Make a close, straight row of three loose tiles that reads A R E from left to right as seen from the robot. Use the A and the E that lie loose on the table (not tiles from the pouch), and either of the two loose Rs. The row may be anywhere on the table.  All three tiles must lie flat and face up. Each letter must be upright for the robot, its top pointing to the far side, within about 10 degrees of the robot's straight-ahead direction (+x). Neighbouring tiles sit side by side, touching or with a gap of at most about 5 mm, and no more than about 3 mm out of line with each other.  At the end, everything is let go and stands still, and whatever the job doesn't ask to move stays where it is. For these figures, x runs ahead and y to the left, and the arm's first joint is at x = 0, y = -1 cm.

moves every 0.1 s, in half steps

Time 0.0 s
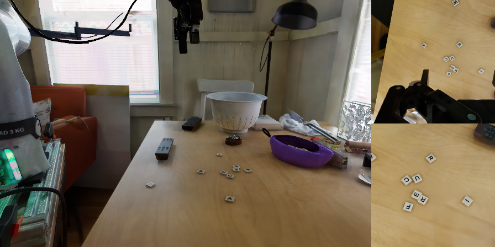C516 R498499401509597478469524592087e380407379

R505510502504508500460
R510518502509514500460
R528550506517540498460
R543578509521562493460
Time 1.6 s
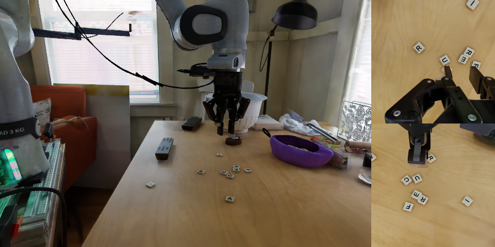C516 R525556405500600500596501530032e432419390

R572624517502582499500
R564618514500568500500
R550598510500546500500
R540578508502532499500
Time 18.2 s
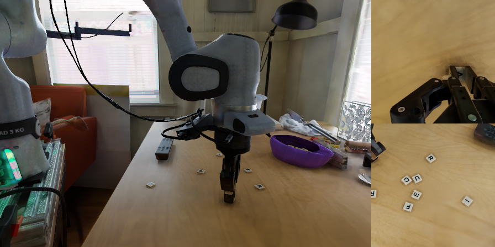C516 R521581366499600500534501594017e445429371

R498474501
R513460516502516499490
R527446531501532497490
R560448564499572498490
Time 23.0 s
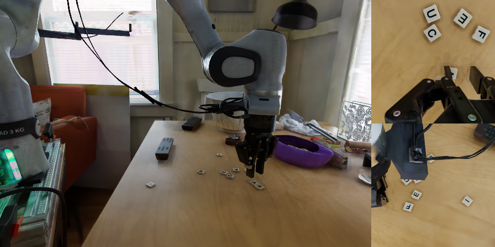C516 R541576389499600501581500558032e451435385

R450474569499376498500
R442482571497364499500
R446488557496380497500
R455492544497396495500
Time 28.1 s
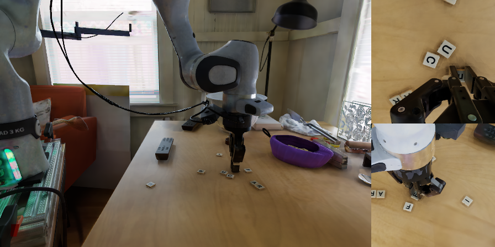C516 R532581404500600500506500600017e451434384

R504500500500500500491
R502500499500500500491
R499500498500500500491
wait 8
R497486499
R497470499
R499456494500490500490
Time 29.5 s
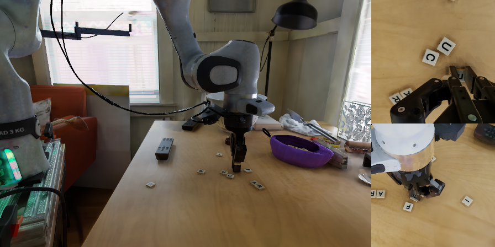C516 R533581404501600500506500600017e451434384

R502444490501482502490
R504446473499450503490
R507454461499424503490
R514468448499400503490
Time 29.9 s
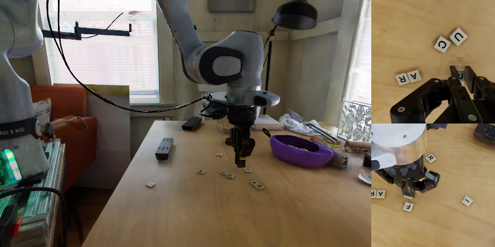C516 R535575400501600499482501598017e449432381

R517478442500386504490
R521484440500380504490
R527490443502376504490
R529494447502374504490
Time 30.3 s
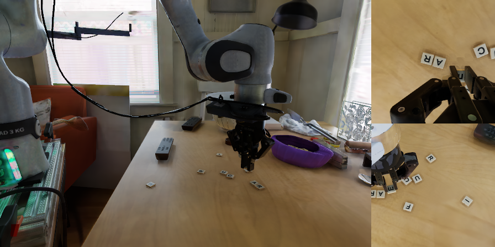C516 R538573389501600498431502572017e448433373

R532498448502374504490
R532500449503374505490
R535500450503374505490
R534498453505378504490
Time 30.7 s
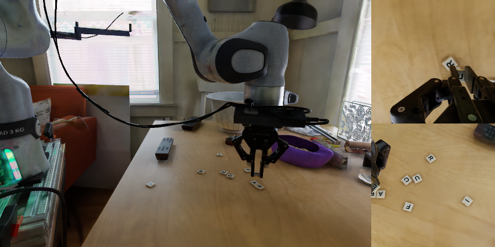C516 R541573380501600498402501518017e449435365

R535498455504382503490
R531502464504400503490
R526506473504418503490
R520514490504444503490
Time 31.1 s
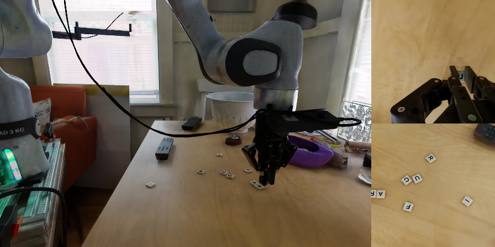C516 R544574372501600498404500471017e450439358

R516522501505462502490
R511526508505478502490
R510526511505486502490
R510520511504490500490
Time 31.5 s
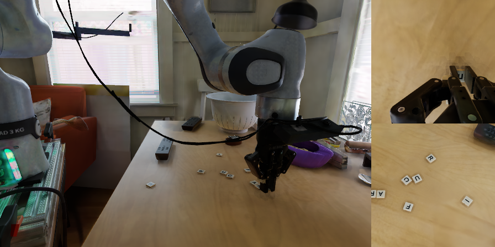C516 R545579372500600498408499461017e452442357

R512514510504494500490
R512506510504494498490
R512502510504494498490
R512498510504494498490
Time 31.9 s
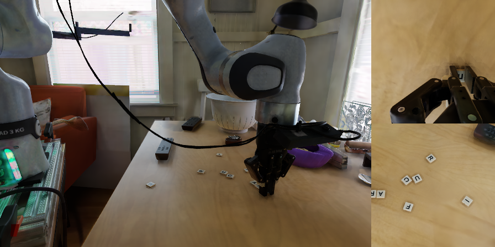C516 R544581372499600499408499461017e453444356

R512498510504496498490
R511496512
R511496512
R509496513
R510496515
R510496515
R510496515
R509496513
R511496512
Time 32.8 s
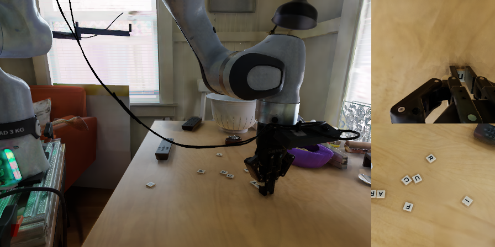C516 R545581373499600499408499460017e453444356

R508498507
R505498504
hold
hold
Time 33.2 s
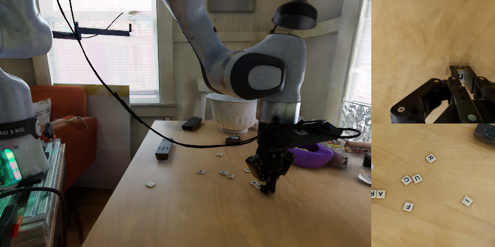C516 R546580373500600500409500459017e453444356

hold
hold
R498500501500500500515
R498500501500500500515
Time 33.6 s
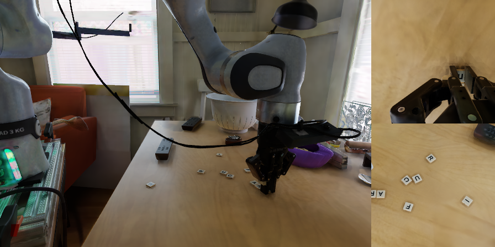C516 R546580373500600500409500459021e453444356

R498500501500500500515
R498500501500500500508
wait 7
R499490498
R499480498
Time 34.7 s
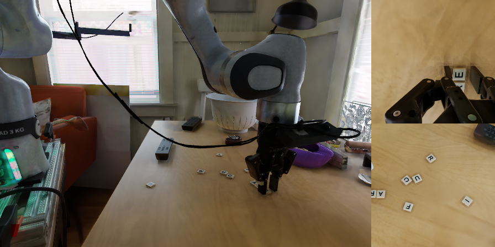C516 R546580374500600500409500459032e453444356

R499458498500500500517
R499436498500500500517
R496410497498500501515
R490396494497500504505
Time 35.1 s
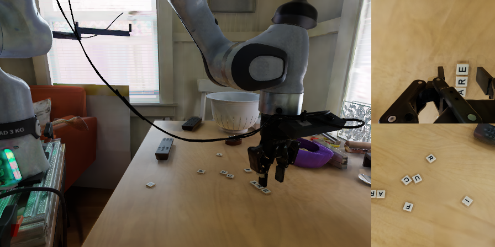C516 R548574375502600501409502459050e451441357

R482398491
R479406490
R475428490
R473448491
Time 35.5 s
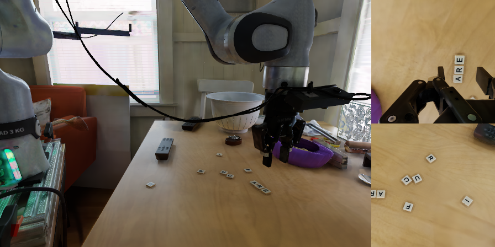C516 R549562375502600501409502459049e447436358

R473468491
R475482490
R476488492
R478488491
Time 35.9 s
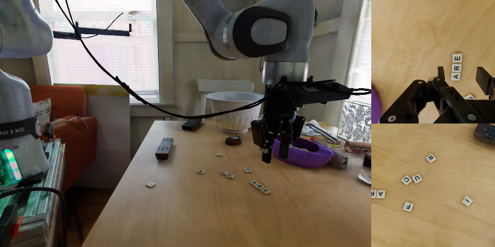C516 R548560375502600501409502459049e446434359

R478488493
R480488492
R483488493
R488490495
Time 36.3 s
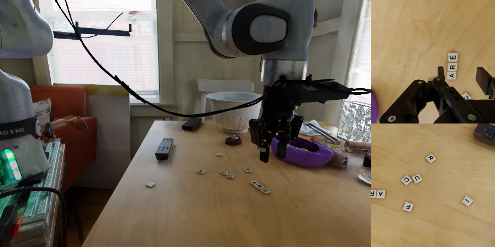C516 R546559374500600500409500459049e445433358

R492494497
R496498500
hold
hold
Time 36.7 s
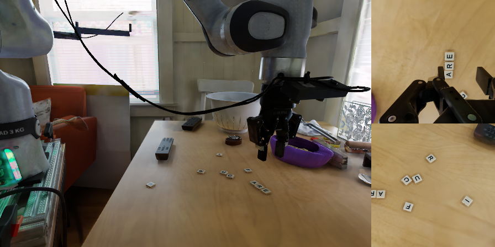C516 R545559374499600500409499458049e444433359

hold
R504500500
R504500500
R504500500
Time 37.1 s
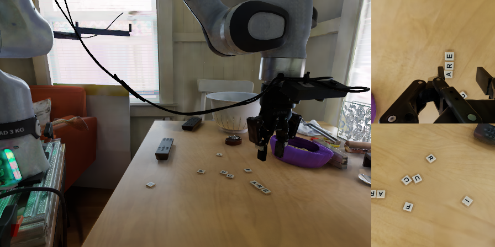C516 R545559374499600500409499459049e444433359

R504500500
R504500500
R504500500
R504500500
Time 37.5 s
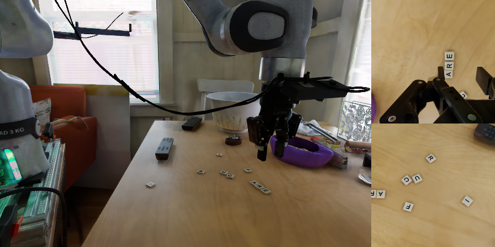C516 R545559374499600500409499459049e444433359

R504500500
R504500500
R504500500
hold
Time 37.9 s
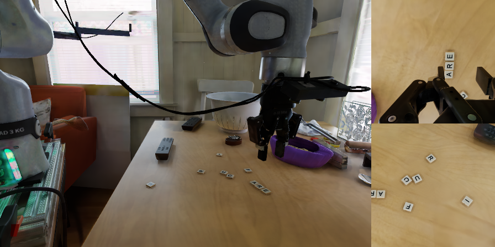C516 R545558374499600500409499459049e444433359

hold
hold
hold
hold
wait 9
done
